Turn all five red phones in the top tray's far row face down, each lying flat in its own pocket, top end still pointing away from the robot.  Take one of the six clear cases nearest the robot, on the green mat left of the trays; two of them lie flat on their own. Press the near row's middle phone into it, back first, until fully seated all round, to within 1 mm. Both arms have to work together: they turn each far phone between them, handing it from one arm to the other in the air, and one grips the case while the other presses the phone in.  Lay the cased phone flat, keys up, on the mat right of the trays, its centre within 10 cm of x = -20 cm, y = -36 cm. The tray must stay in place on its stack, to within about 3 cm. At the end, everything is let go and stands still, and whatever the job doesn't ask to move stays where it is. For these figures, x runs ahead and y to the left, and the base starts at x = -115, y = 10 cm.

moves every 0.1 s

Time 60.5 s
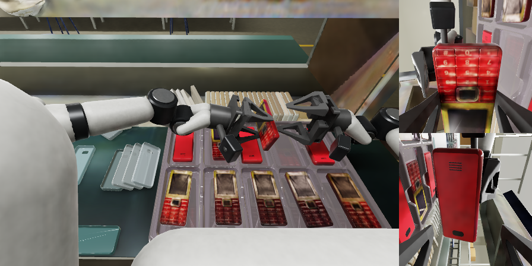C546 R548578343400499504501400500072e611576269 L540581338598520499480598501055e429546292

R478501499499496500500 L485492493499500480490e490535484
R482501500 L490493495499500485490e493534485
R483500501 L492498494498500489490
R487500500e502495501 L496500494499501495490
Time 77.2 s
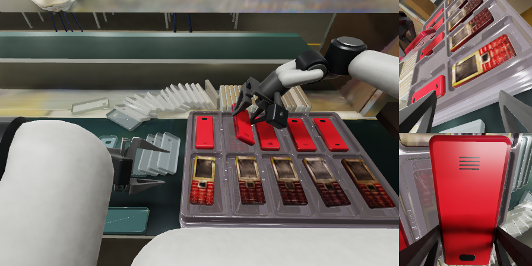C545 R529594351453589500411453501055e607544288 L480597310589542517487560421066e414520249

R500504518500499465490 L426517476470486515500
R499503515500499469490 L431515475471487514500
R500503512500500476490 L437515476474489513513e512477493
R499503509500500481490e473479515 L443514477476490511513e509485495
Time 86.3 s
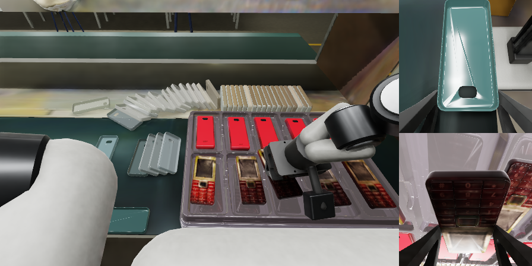C545 R544599313494595530402500479055e609505257 L440627292571571501501501400060e414520250

R435493498501468501490
R426497494501463501490
R422499489500461501490
R417499483500459501490e451504561
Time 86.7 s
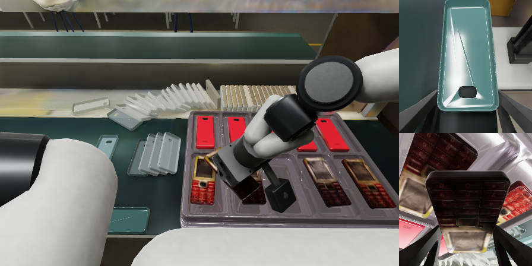C545 R514598310478595524424499435055e597507279 L440627292571571501501501400060e414520250

R416498479500458500490e442507557
R419497476500459500490
R421497475500462501490
R433504472500466500490
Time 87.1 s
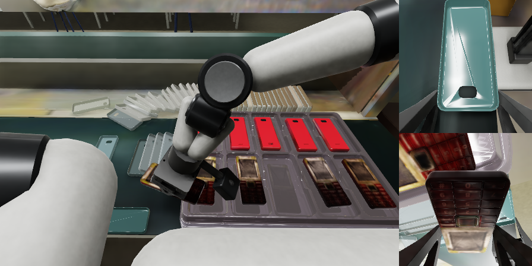C545 R483598301468594510469500405055e574512297 L440627292571571501501501400060e414520250

R439505474500470501490
R454516478499477500490
R464524483500482500490
R479531488500489500490
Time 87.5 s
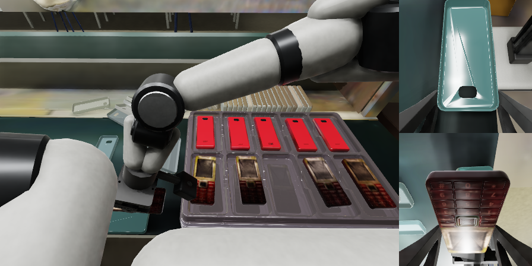C545 R465605294465594501499501400055e556521304 L440627292571571501501501400060e414520250

R490535492499495499490
R491530496
R488524499
R487516496
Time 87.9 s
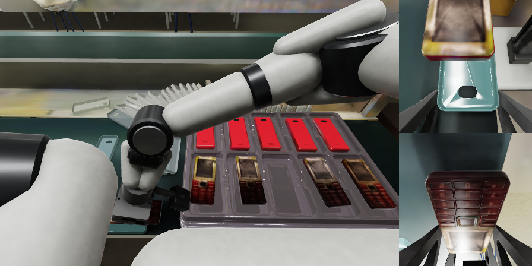C545 R462618293467594500501500400055e550529306 L440627292571571501501501400060e414520250

R490512497
R493504499
R497501498
hold
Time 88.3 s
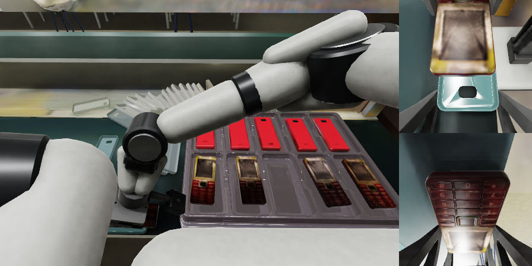C545 R460620293466594499501500400055e547532306 L440627292571571501501501400060e414520250

hold
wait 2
R497499500
R494499500
R490501500
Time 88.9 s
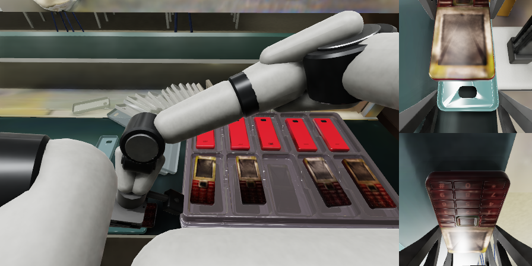C545 R458620293466594499501500400055e546532305 L440627292571571501501501400060e414520250

R487502499
R489503499
R492504498
R492506498
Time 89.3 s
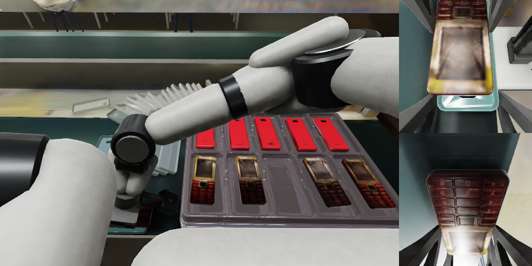C545 R456621293467595499501499400055e543533305 L440627292571571501501501400060e414520250

R490507498
R489509498
R489511498
R489512498
R488514498
R489514498
R489514498
R488514498
R489514498
R489514498
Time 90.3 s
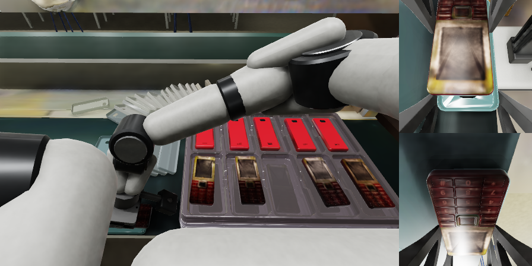C545 R455622293468595499501499400055e542533305 L440628292571571501502500400060e414520250

R489514498
R488514497
R488514497
R488514497
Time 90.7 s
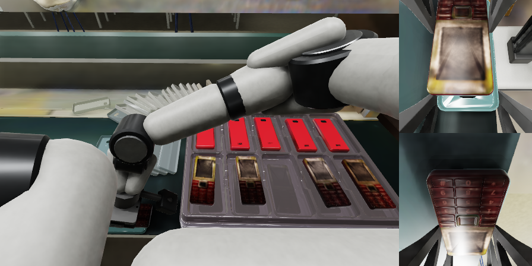C545 R456620293468595498502498400055e542533305 L440627292571571502502501400060e414520250

R489513497 B499503495
R500500500500500500490 B500500500
R500500500500500500490 B500500500
R501495502 L501500498
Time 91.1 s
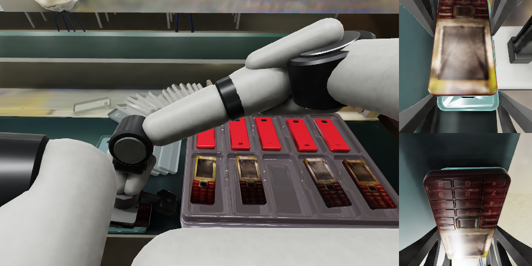C545 R455622293467595498502499400056e541533305 L440627293571571502501501400060e414520250

R501495502
R501496502
R500497501
R499497501
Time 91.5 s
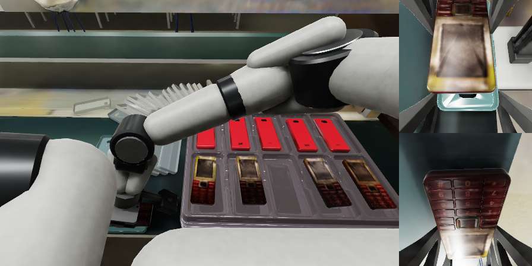C545 R455622294468595499502499400056e542533305 L440627293571571502501501400060e414520250

R499497501
R500497501
R500498501
hold
